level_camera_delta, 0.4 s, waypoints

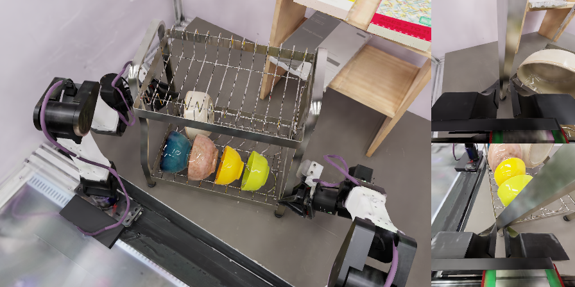R 172 877 357, -87 31 38, 41 5 91, 16. L -129 856 696, 86 5 50, 51 -2 -86, 21. Camera 984, 0 86 51, 100 0 0

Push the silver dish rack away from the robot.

R497490513503503499484 L517490527500507499479
